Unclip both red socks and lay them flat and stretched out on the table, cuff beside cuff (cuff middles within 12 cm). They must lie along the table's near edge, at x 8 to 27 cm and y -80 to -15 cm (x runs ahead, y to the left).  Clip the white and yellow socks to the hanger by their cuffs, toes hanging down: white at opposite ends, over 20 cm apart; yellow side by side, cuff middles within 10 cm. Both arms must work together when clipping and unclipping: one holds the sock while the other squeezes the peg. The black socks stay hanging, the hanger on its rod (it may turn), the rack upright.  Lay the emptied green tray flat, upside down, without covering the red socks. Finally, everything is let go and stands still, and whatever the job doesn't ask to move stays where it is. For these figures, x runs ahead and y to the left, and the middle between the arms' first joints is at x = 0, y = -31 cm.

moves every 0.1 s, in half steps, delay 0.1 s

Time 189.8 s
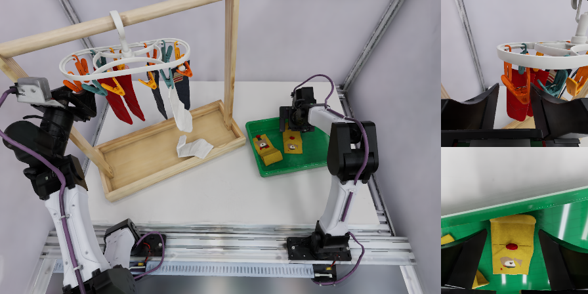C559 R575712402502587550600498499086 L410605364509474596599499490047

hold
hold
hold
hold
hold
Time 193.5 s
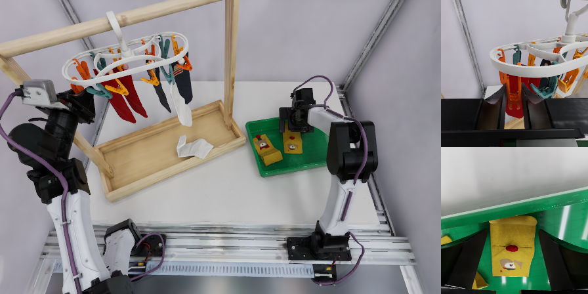C559 R574713402502587550600498499086 L412605363509474596599499490019

hold
hold
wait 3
R502500499500500500495
R502500499500500500495
R502502499500500500490
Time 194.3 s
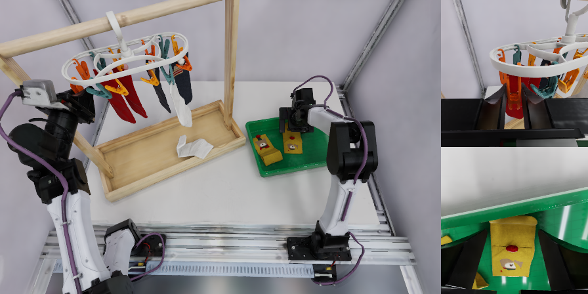C559 R574713402502587550600499499082 L412605363509474596599499490019

R502500499499500498490
R502500499499500498490
R503500497499500498490
R503500497499500498495
R503500497499500498495
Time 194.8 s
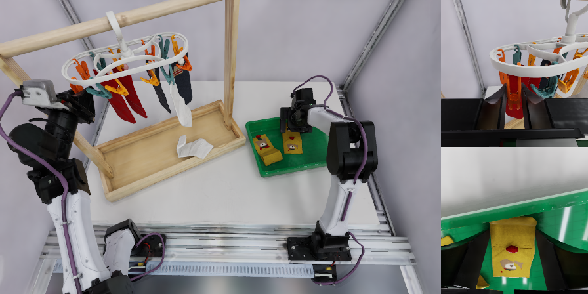C559 R574713402501587550600499499076 L412605363509474596599499490019

R503500497499500498495
R503500497499500498505
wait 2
R502482496504500499500 L507498496
R502462496510500499500 L515498493500498500500
R502444493514500501500 L522498492
R502426493518502500500 L523500490498496501500
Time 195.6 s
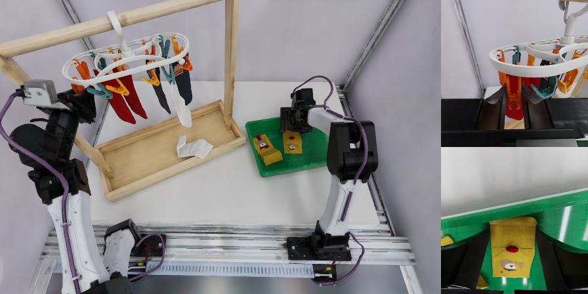C559 R574713402502586550600499499076 L414604362510473596599498489019

R500410497523500502500 L519506491496492501500
R498394510530500503500 L518510493494490500500
R497384515535500504500 L518510493494488500500
R496382520538500504500 L518510493493486501500
R496386522541500504500 L518510493494484502500
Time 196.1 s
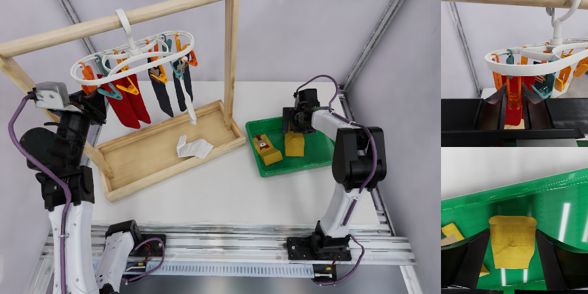C559 R575706398502584554600498498076 L421603360510471595599498489019

R495386525542500503500 L518510493494484502500
R495386528545500503500 L516508491494482502500
R494384529547498502500 L513508491494480502500
R495382531547498502500 L514506488494478502500
R495382534545498503500 L511504485497478503500
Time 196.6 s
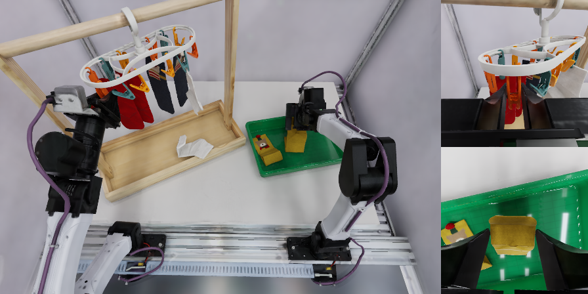C559 R575695397503576565600498497076 L431603357507471596600498492019

R497384537544498502500 L512506487495476504500
R496386538541498501500 L511506485495474504500
R496390541538498501500 L515506487495472504500
R496390541535498501500 L513506491497470503500
R497384545534498502500 L515508495495468504500
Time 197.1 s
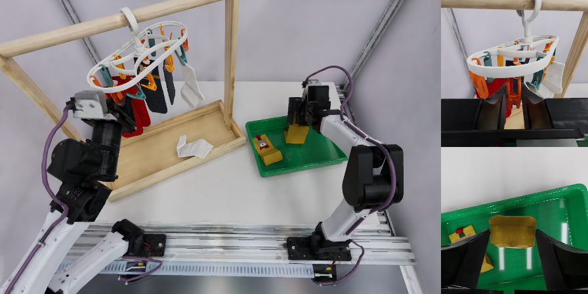C559 R576688400503569572600498497076 L440603353503472596600499496019

R496372551537498503500 L516506497497468505500
R497378548537498503500 L520502499498468504500
R495398536531498502500 L521500500500470503500
R494414524525498502500 L524500503500472503500
R494416524525498502500 L527498506498474501500
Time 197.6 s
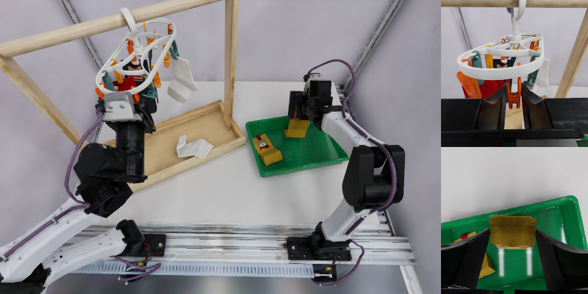C559 R576682403503565576600498497076 L449604353491472596600500509019

R497416524525498502500 L531498508498476501500
R495416525525498502500 L532496509500478503500
R496420522524498503500 L533492511501482502500
R494434518521498503500 L530484511503484500500
R495462512513498502500 L529476512503486500500
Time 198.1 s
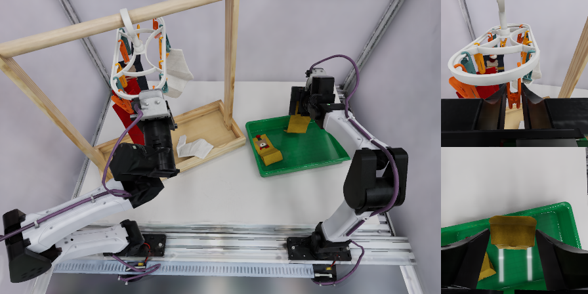C559 R576673406503558581600499497076 L457607356480474594598502521019

R495492507 L533474514503488500500
R497512503 L522476510501492502500
R497516500 L520478511503492503500
R497516500 L519478510503494503500
R497516500 L520478511503496503500
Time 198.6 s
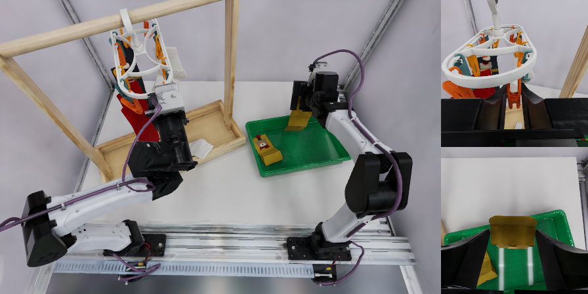C559 R576670406503555584600499497076 L462607358474474593596500527019

R497516500 L520480511501496504500
R500516500 L518480511501496504500
R500514500 L519480513501496504500
R500512500 L520480514502498506500
R499508498 L520482514501498507500
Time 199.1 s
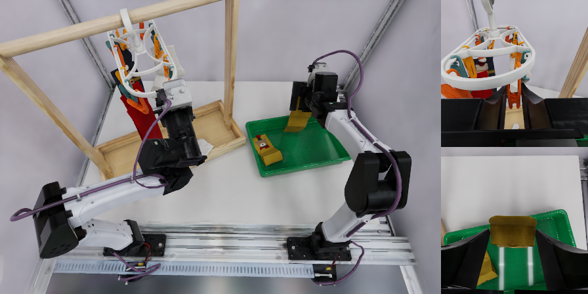C559 R575671407503556583600499497076 L465606361470474592595499531019

L517482514501498507500
L516484512501498507500
L512484511499498508500
L509486508499500508500
L509486508499500508500
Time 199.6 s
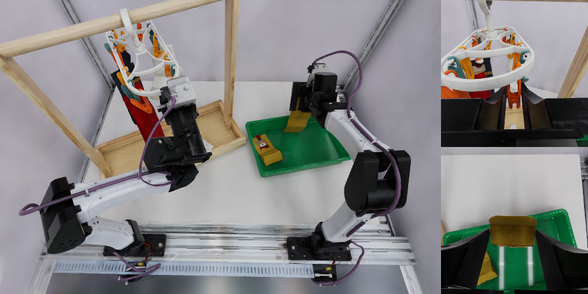C559 R575672407503556583600499497076 L466606361469474591595498532019

L508486506499500508500
L508486506501500510500
L508486506499500508500
L507488505501502507500
L505490503
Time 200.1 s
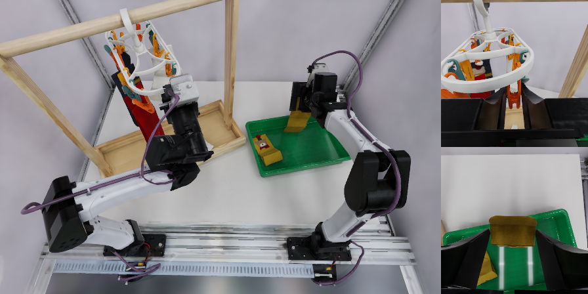C559 R575672407503556583600499497076 L467605362469474591595500533019

L503492500
L503494500
L503494500
L500496500
hold
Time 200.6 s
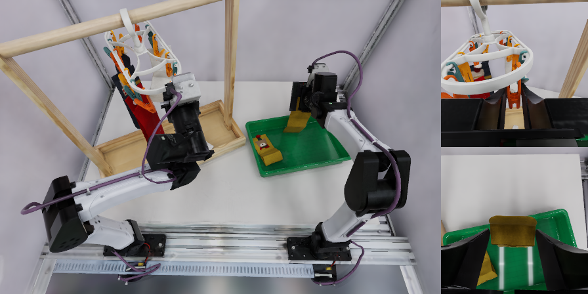C559 R575672407503556583600499497076 L468604362470473591595502532019

hold
hold
hold
hold
hold
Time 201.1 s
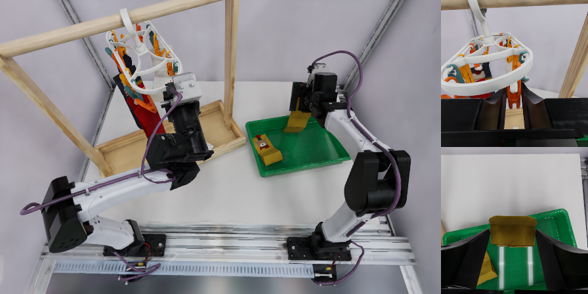C559 R575672407503556583600499497076 L468604362471472591595503531019

hold
hold
hold
hold
hold
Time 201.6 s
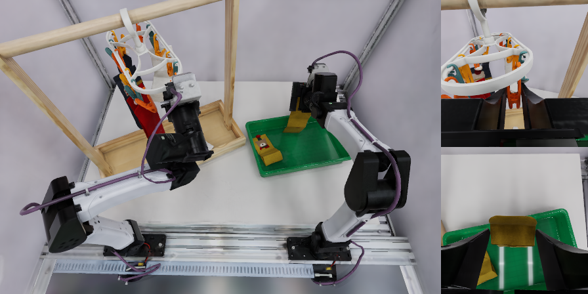C559 R575672406503556583600499497076 L468604362471472592595502531019

hold
hold
hold
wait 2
R500510497 L500500503
R500522494 L497498505
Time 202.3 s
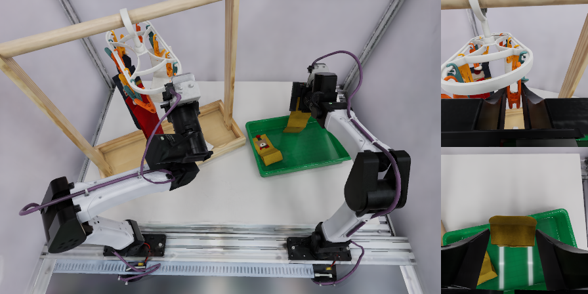C559 R575672406503556583600499497076 L468604362471472592595502531019

R501532492 L497498505500500500508
R499538490 L495498504
R500526484 L494498502498498501514
R499514480504500502500 L493498501498498501513
R497504469504500502500 L491500502498498501525
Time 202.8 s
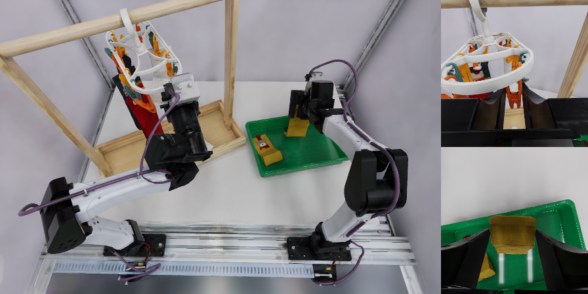C559 R575682402503561579600499497076 L468604362471472592595501530031

R497490460504500502500 L491500502500498503515
R496486456506500500500 L493502501498498504511
R495490454504500502500 L494502502
R493504453498500501500 L500506494497502503500
R492514451496500501500 L505510485496506501500
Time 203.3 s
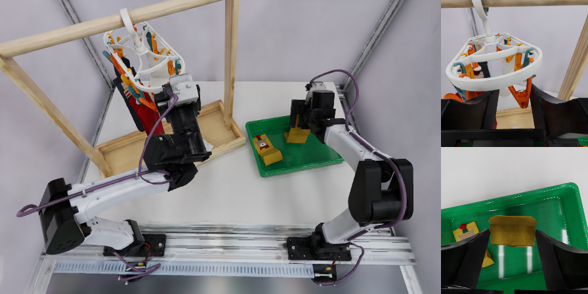C559 R576684394503563578600499497076 L467604362471472592595501530046

R491524453491500502500 L513516473493512501500
R492532448489500502500 L518516466493514501500
R492534448486500502500 L524518458493520501500
R492538448484500503500 L526520456493522501500
R492538451484500503500 L527522452494528502495
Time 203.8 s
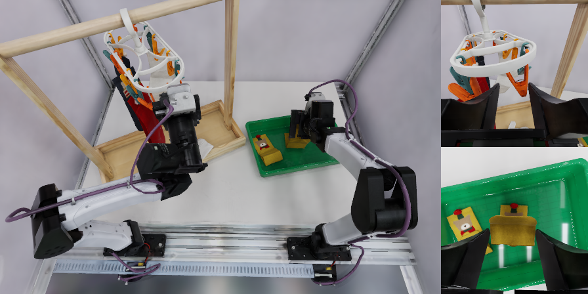C559 R575690386502568573600499498076 L469605356480473594598501521046

R492540454484500503500 L529518448494530502495
R492552454481500503500 L513518451497538503500
R492558454479500503500 L499514456501544504500
R490556461480500501500 L484516463502546506500
R491558465480500501500 L485512465504548505500
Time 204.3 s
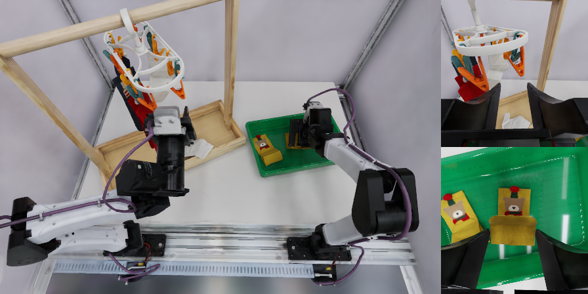C559 R575697378503575567600499497076 L467607345502473596600498497042

R491566465479500503500 L494518471502548509500
R493572464476500503500 L499528477502548514500
R492556470480500501514 L493532485503544516500
R493542474484500503511 L484532488502544514500
R495536476486500502509 L484530490502542511500
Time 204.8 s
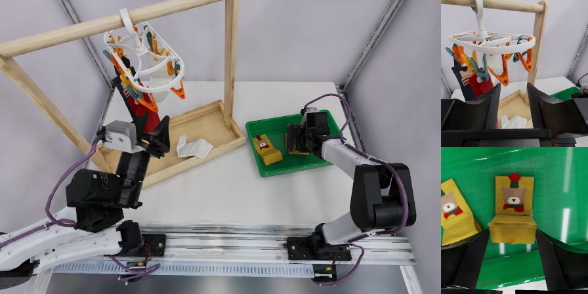C559 R575703376502579561600499498081 L458606340523467591597496474042

R494524481491500502500 L489528494501542510500
R491500487490500501500 L497530497498542510500
R488480489489498502500 L502530499497542508500
R482458497489494502500 L503522497497542505500
R478434514493492501500 L505516496498544501500
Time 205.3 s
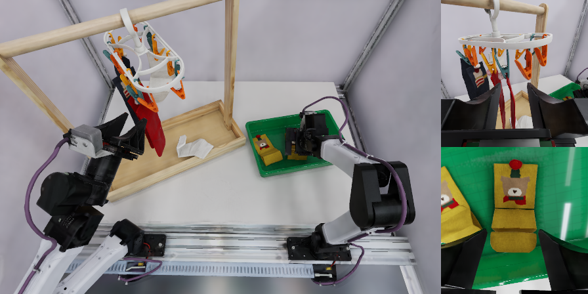C559 R574704373502583556600499499086 L445608341534464587593500464042

R463430527496488501500 L506506498502542499500
R451438526494484500500 L502496499505540496500
R443454523492482499500 L503482497510536496500
R448470519492482499500 L501478502511528498500
R455478515492484499500 L497476503510520499500
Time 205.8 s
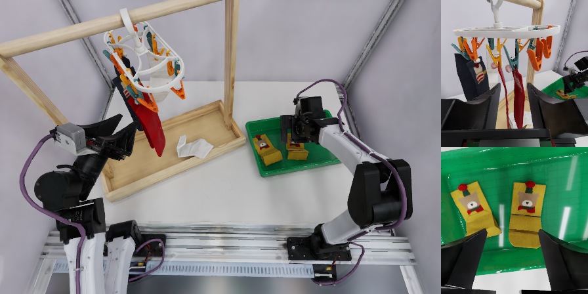C559 R567693379497583556600500506086 L440612343544465583588497452042

R473486508493490498500 L500476500510514499500
R475484511496490498500 L491476502510508499500
R478484511496490498500 L487482506509504498500
R476482515499490498500 L481486511507500496500
R476480515499490498500 L481488514505498496500
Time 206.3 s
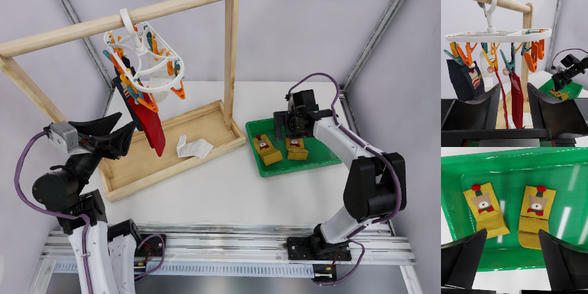C559 R561690381494584553599500512086 L440610342552463577583499444042

R479482513499490498500 L481486514505496496500
R481484511499492498500 L478486514505496496500
R482484513499492498500 L476488515505494496500
R482486513499492498500 L475490517505494496500
R485488510499492498500 L479492516503494495500
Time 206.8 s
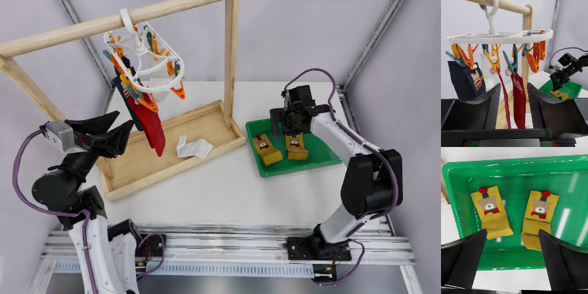C559 R558688383492585552599500514086 L439610343553462576582500443042

R488490508499494498500 L482490513503494495500
R493492504 L485490513503494495500
R494492505 L483492514503494495500
R495492507 L483492514503492495500
R494492508 L483494514500492494500
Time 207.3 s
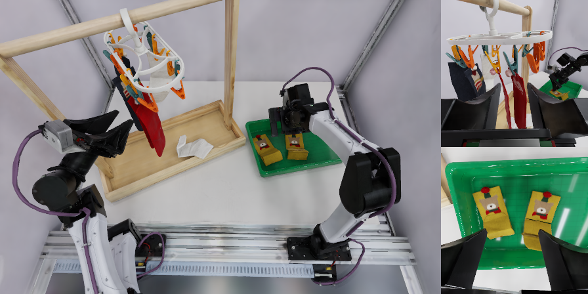C559 R558688383492585551599500515086 L439609343553461575582500442042

R494492508 L485494510502492496500
R495496504 L488494508502494496500
L491494505503494497500
L494496502
L497496500
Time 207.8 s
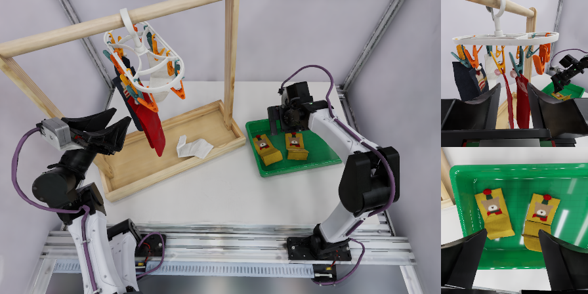C559 R557687384491585552598500517086 L437609345550460577583498445042

hold
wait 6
R492472488511492504500
R483446478521484506500
R481432472525482507500
R471412467535478510500
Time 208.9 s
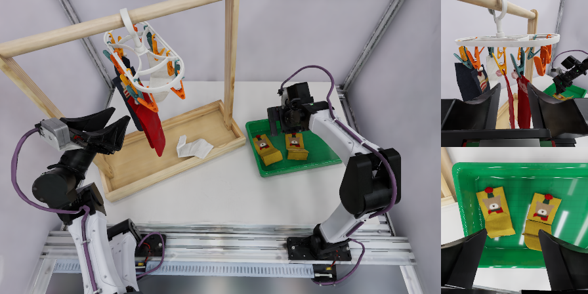C559 R556685382489584553598500520086 L436608345549459577584499446042

R462404469539476511500
R468430475530478511500
R453440477532478515500
R443448478533476519500
R448464479526480517500
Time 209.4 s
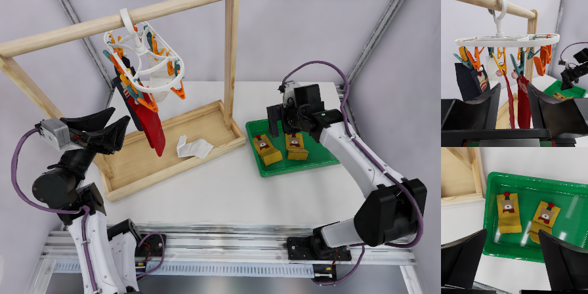C559 R549671377476572565594502533086 L436608345549459577584499446042

R435456480530480522500
R427450486535480528500
R434462485529484525500
R427456484531482529500
R421448489533482535500
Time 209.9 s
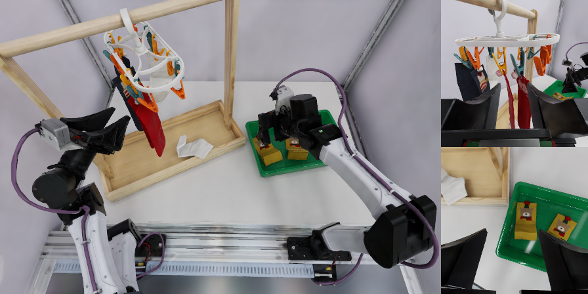C559 R537666372460560569589506546086 L436608345549459577584499446042

R433454490529486530500
R427450486532484533500
R424444486534484536500
R436450487530486532500
R430444484532484533500
